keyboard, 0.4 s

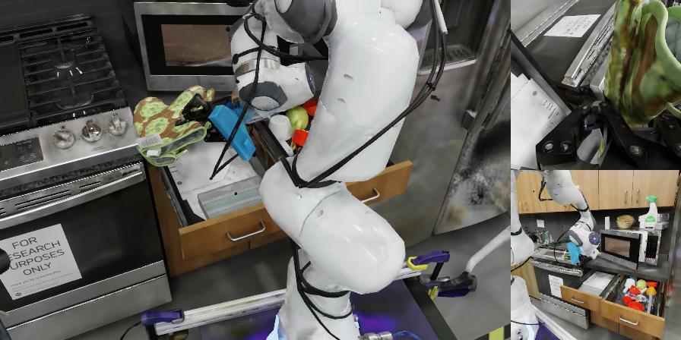R -173 739 938, -84 52 16, -51 -86 7, 38. Camera 895, 0 68 73, 100 0 0

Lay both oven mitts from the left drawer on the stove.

> a43 r16 w6 j1 x38
